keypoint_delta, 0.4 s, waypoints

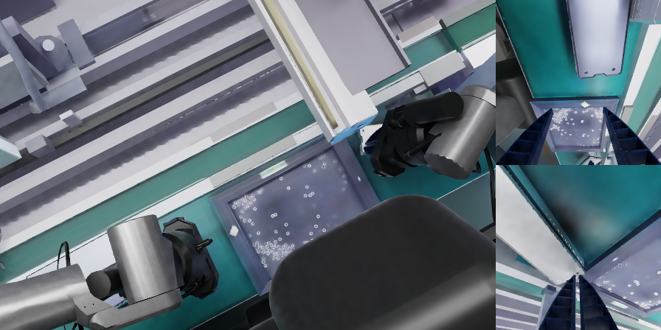R 218 1098 217, -26 96 10, -37 0 -93, 4. L -75 1051 22, 18 98 10, -47 0 88, 68. Camera 1145, 0 99 16, 100 0 0

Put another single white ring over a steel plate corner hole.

R501507498504500510497499491 L500500500498500504502500496
